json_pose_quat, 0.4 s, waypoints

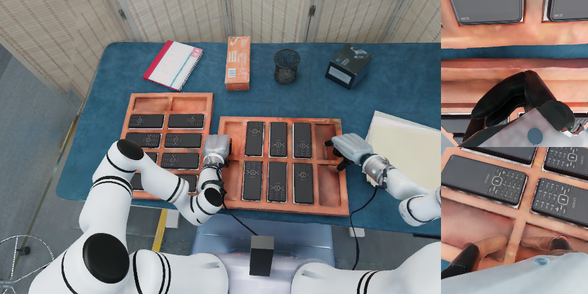R 377 -200 25, -16 55 -82, 96 28 0, 20, tips -5 95 119, -14 117 144, -18 83 83, -33 84 73, -48 86 62. L 381 112 26, 0 -34 -94, 100 -1 1, 22, tips 8 95 115, 26 116 143, 33 80 94, 46 78 77, 62 74 66. Camera 3 2 889, 43 15 -89, 9 -99 -12
{"right": {"position": [0.377, -0.200, 0.025], "rotation": [0.237, -0.571, -0.765, -0.179], "gripper": 0.020, "thumb": [-0.005, 0.095, 0.119], "index": [-0.014, 0.117, 0.144], "middle": [-0.018, 0.083, 0.083], "ring": [-0.033, 0.084, 0.073], "little": [-0.048, 0.086, 0.062]}, "left": {"position": [0.381, 0.112, 0.026], "rotation": [0.124, 0.702, 0.691, -0.119], "gripper": 0.022, "thumb": [0.008, 0.095, 0.115], "index": [0.026, 0.116, 0.143], "middle": [0.033, 0.080, 0.094], "ring": [0.046, 0.078, 0.077], "little": [0.062, 0.074, 0.066]}}

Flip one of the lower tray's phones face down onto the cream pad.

{"right": {"position": [0.377, -0.200, 0.046], "rotation": [0.237, -0.577, -0.760, -0.183], "gripper": 0.073, "thumb": [-0.006, 0.081, 0.134], "index": [-0.013, 0.138, 0.147]}, "left": {"position": [0.375, 0.117, 0.059], "rotation": [0.121, 0.704, 0.689, -0.122], "gripper": 0.068, "thumb": [0.011, 0.084, 0.129], "index": [0.027, 0.134, 0.147]}}
